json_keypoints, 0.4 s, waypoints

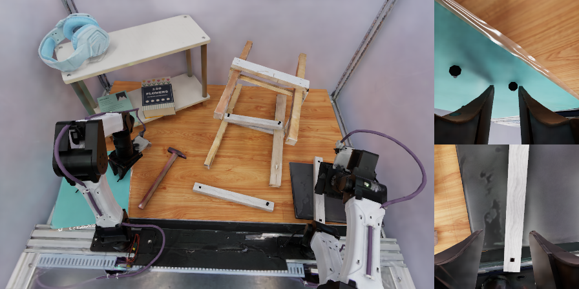R 163 -354 127, 56 -10 -82, -17 -99 0, 55. L 239 376 22, -18 12 -98, -54 -84 -1, 23. Camera -173 15 846, 57 -1 -82, 3 -100 3
{"right": {"points": [96.4, -342.5, 225.6, 169.6, -317.4, 126.5, 157.1, -391.1, 126.9]}, "left": {"points": [260.8, 361.8, 138.9, 227.8, 357.9, 21.6, 251.1, 394.6, 21.9]}}

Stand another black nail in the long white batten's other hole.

{"right": {"points": [96.5, -342.5, 225.5, 169.5, -317.8, 126.4, 157.2, -390.7, 126.7]}, "left": {"points": [256.2, 361.0, 130.6, 222.3, 355.0, 13.6, 244.6, 392.5, 13.4]}}
